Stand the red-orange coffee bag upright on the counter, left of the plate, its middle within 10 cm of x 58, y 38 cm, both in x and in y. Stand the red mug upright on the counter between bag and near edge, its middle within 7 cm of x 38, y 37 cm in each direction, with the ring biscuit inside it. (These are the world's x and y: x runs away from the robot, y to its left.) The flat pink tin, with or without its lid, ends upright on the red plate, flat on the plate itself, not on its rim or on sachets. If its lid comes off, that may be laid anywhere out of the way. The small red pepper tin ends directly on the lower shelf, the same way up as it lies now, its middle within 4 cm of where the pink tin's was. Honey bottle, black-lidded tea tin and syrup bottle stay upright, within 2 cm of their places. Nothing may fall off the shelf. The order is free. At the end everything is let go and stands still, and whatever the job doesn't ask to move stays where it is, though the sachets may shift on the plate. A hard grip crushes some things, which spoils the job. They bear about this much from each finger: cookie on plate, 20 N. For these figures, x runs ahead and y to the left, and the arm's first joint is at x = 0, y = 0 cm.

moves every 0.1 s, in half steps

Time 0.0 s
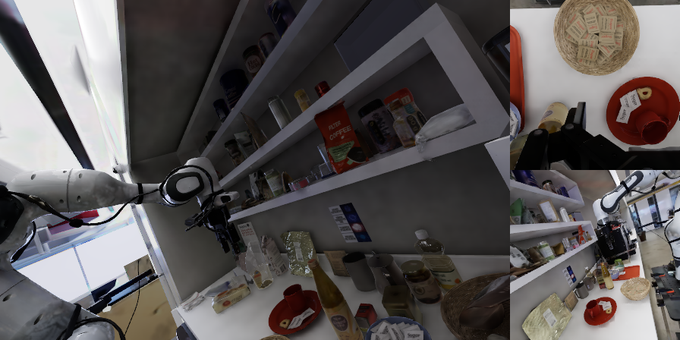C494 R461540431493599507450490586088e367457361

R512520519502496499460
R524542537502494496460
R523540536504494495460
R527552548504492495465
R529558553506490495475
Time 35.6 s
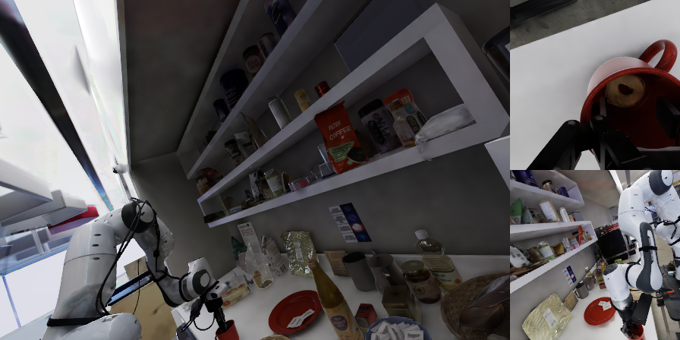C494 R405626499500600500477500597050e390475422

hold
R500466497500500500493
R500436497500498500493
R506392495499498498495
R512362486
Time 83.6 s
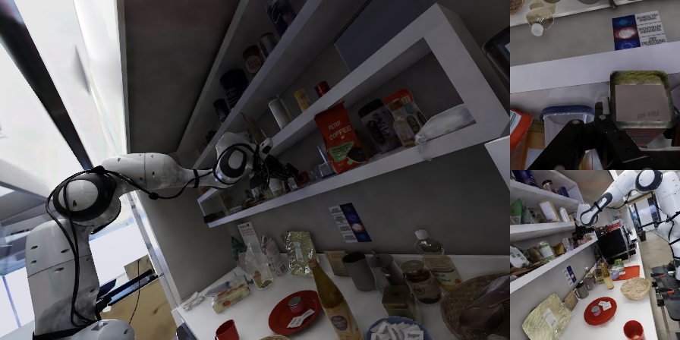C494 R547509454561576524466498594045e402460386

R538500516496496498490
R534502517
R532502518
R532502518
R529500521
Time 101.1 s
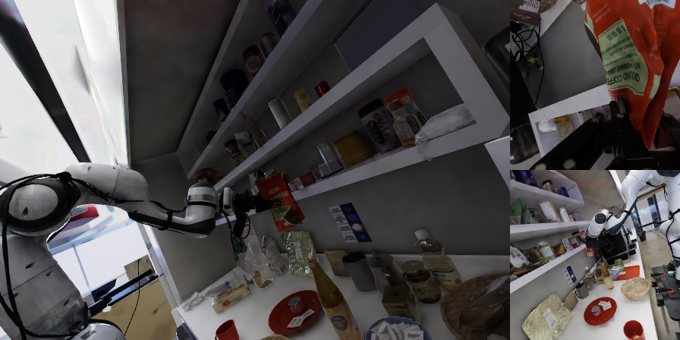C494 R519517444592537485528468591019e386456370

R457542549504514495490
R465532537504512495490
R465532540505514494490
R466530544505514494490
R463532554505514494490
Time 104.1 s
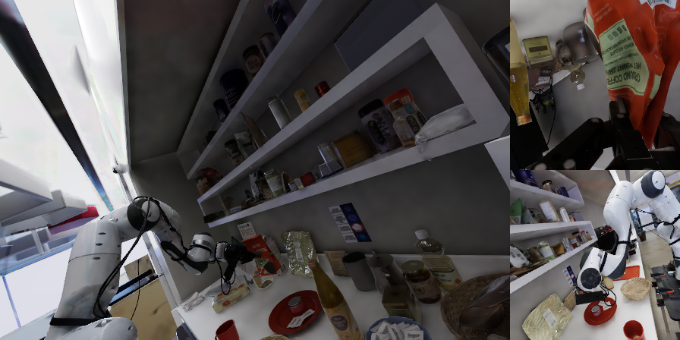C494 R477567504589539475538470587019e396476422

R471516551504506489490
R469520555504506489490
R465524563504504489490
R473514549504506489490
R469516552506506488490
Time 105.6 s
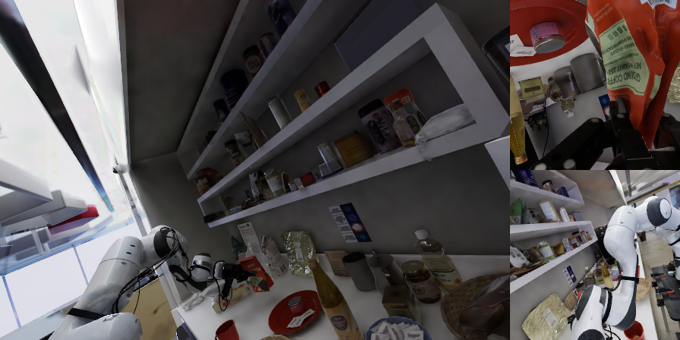C494 R458593533589540478536469588019e390505445

R483530534501504489490
R490534523501506489490
R497532515501506489490
R500532513504506489490e476558518
R500526510504504489490e474550515
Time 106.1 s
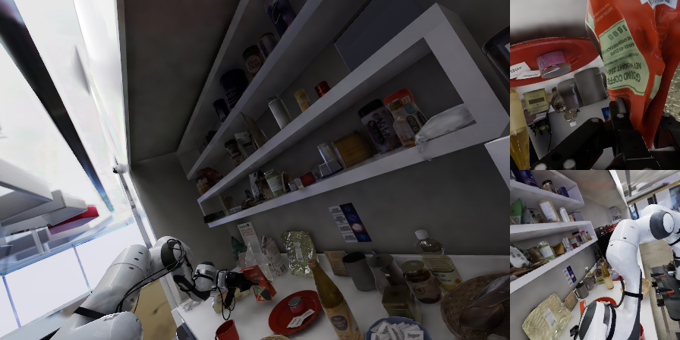C494 R457606536589539476537470588019e389517449

R499516511504502489490
R498508517506500488490
R499502516507500489490
R504498515507500489490
R503494513507500489490
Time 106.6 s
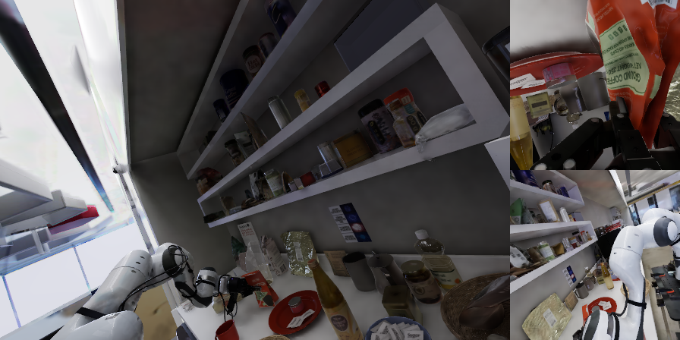C494 R456612536589538476537470588019e388523450

R503494513508500491490
R501500512507500492490
R500504510507500492490
R499504508507500492490
R499504508507500492490
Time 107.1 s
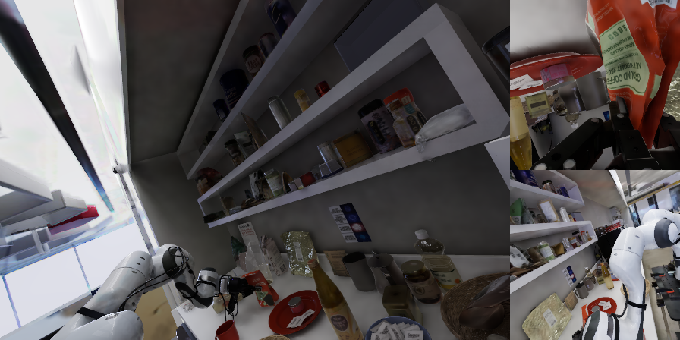C494 R457612536590537476536470588019e387524451

R498502507507500492490
R499502506507500492490
R499502506507500492490
R499502506508502494490
R499502506506502495490
R499502506506502495490
R499502506506502495490
R498502504506500495490
R498502504506500495490
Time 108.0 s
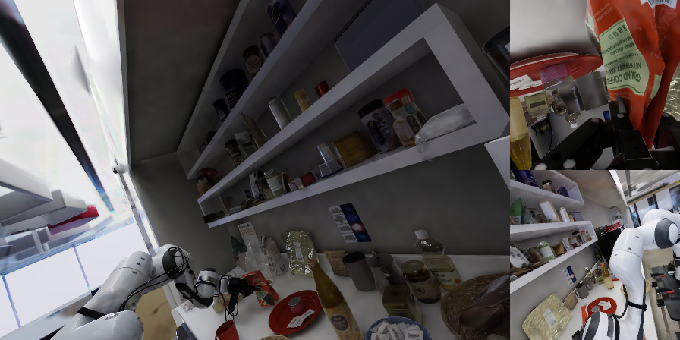C494 R457612537590537476536469588019e387525451

R498502504506500495540
R498502504506500495540
R498502504506500495540
R499496506505502494531
R501488507505500494522
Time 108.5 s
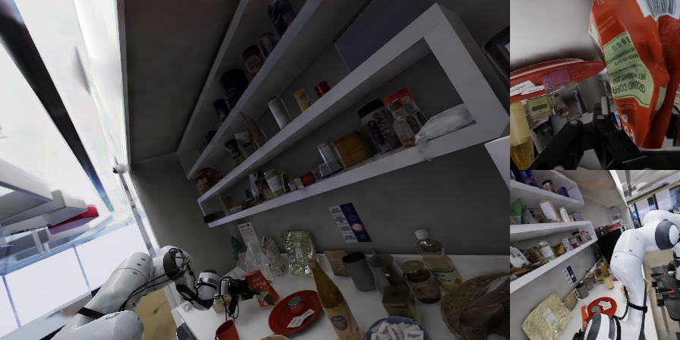C494 R456614537590537476536468587052e387526451

R501484507504500495512
R501484504
R501488502
R502492496
R501496494
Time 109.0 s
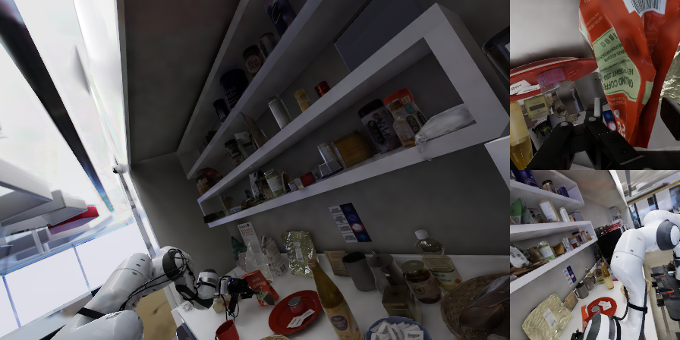C494 R456613538590536477536466587059e386526451

R501496494
R501498494
R499498496
R499498496
R499498496
R499498496
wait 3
R474486505
R449472512
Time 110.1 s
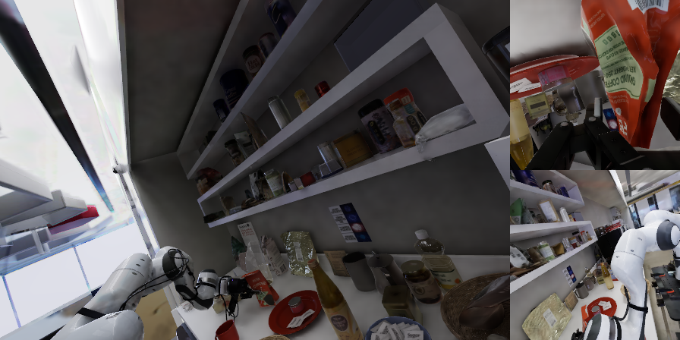C494 R455612537591535477536466587059e385526451

R425460518
R418454521
R425458521
R442468517
R459476512
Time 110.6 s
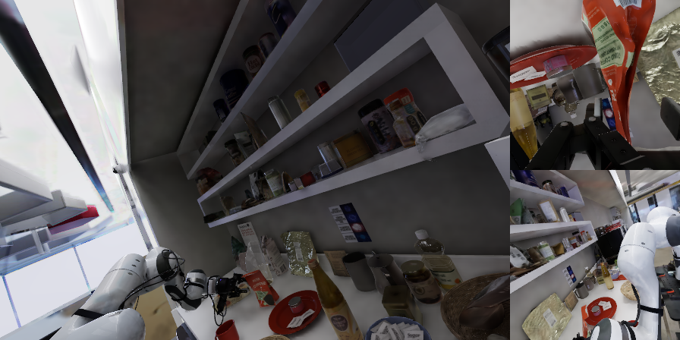C494 R441605541592533478534464587059e379524451

R470484511499502506500
R476486508496502505500
R478488507496502505500
R478490507496502505500
R481492508498502507500
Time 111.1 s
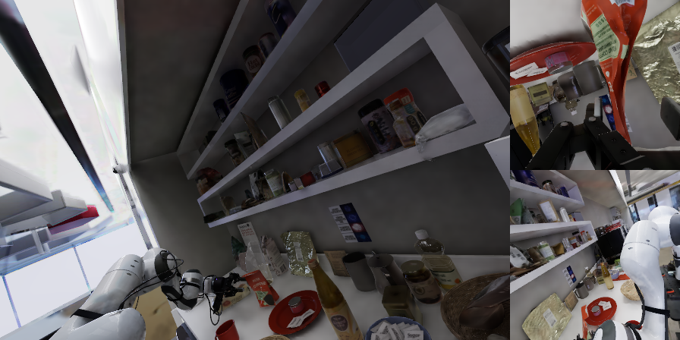C494 R437602542592533478534464587059e377524451

R481492508496502508500
R483492508496502508500e483510501
R485492507495502506500e483510501
R489494509496502505500
R493496511
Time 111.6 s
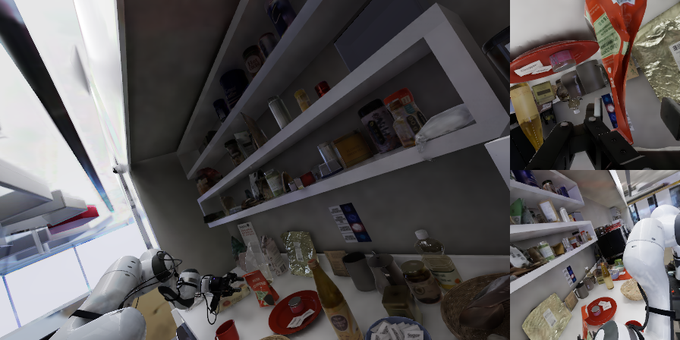C494 R434601542591534477535464586059e375524451

R500500510
R503502508
R503502508
R502504509
R502504509
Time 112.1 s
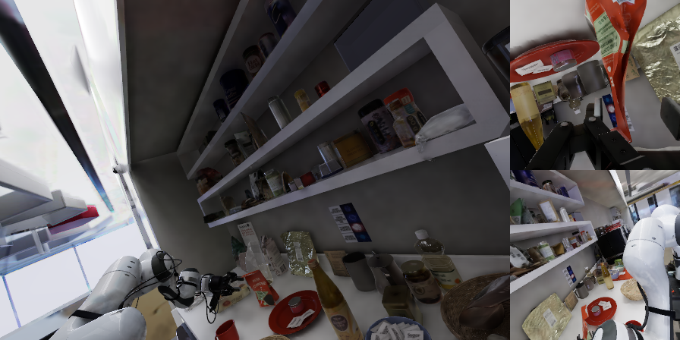C494 R434600542591535476536465587059e375524451

R501504507
R499506506
R501506504
R500504503
hold
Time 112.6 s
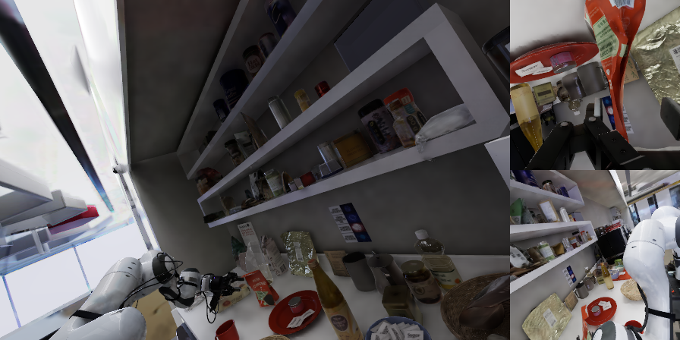C494 R434601543590535476536466587059e375526451

hold
hold
hold
hold
hold
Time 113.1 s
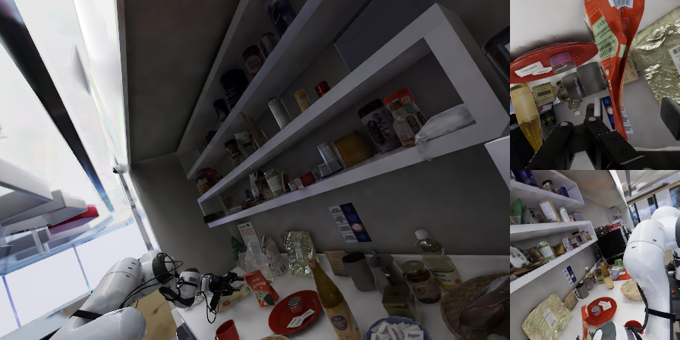C494 R434601543590535476536466587059e375526451

hold
hold
hold
hold
hold
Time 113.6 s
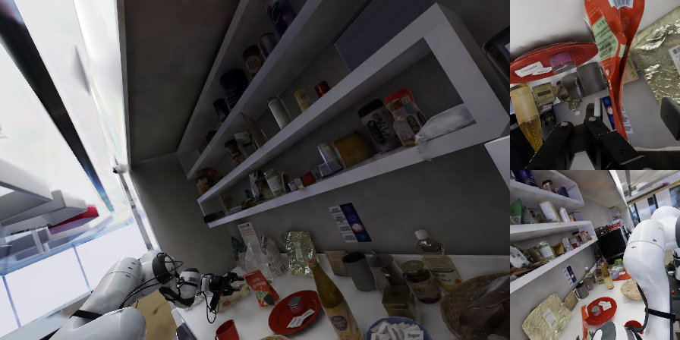C494 R434601543590535476536466587059e375526451

hold
hold
hold
hold
hold
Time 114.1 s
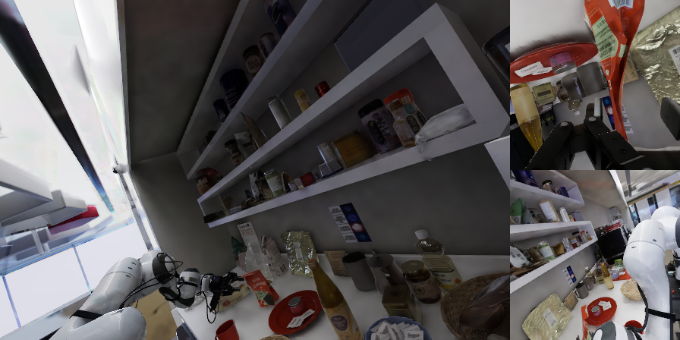C494 R434601543590535476536466587059e375526451

done
